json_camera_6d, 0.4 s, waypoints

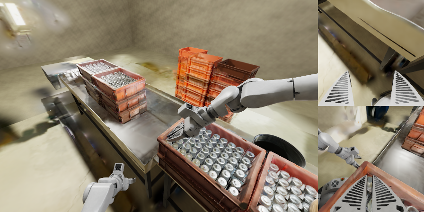R 53 159 643, -64 55 54, 17 -58 80, 13. L -215 462 806, -2 41 91, 100 2 2, 119. Base. Camera 799, 0 -81 -58
{"right": {"position": [0.053, 0.159, 0.643], "rotation": [-0.752, -0.598, -0.278, 0.168, -0.581, 0.796], "gripper": 0.013}, "left": {"position": [-0.215, 0.462, 0.806], "rotation": [0.016, -0.913, 0.407, 1.000, 0.024, 0.016], "gripper": 0.119}, "base": [0.000, 0.000, 0.000]}

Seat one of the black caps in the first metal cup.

{"right": {"position": [0.053, 0.164, 0.646], "rotation": [-0.752, -0.600, -0.274, 0.170, -0.577, 0.799], "gripper": 0.000}, "left": {"position": [-0.215, 0.462, 0.806], "rotation": [0.016, -0.913, 0.407, 1.000, 0.024, 0.016], "gripper": 0.119}, "base": [0.000, 0.000, 0.001]}
